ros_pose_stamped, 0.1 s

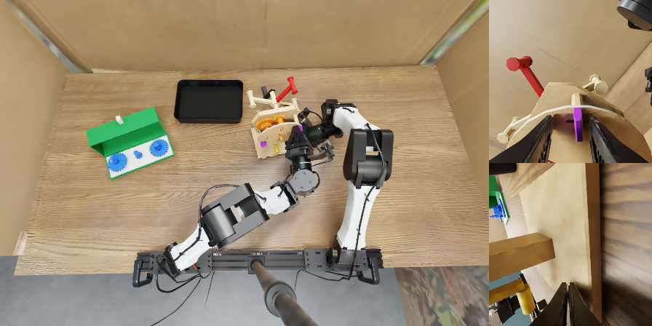R 413 -126 24, -8 82 -57, 1 -57 -82, 0. L 375 -127 195, 99 4 10, 11 -48 -87, 32. Camera 33 34 893, 33 1 -94, -1 -100 -1
right_pose: {position: {x: 0.4129, y: -0.1262, z: 0.0240}, orientation: {x: -0.885, y: -0.021, z: 0.033, w: 0.465}}
right_gripper: {position: 0.0000}
left_pose: {position: {x: 0.3752, y: -0.1270, z: 0.1951}, orientation: {x: -0.586, y: 0.327, z: -0.631, w: 0.389}}
left_gripper: {position: 0.0317}

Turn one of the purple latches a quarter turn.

right_pose: {position: {x: 0.4062, y: -0.1380, z: -0.0026}, orientation: {x: -0.905, y: -0.024, z: 0.049, w: 0.423}}
left_pose: {position: {x: 0.3750, y: -0.1327, z: 0.1929}, orientation: {x: -0.581, y: 0.336, z: -0.638, w: 0.378}}
left_gripper: {position: 0.0270}
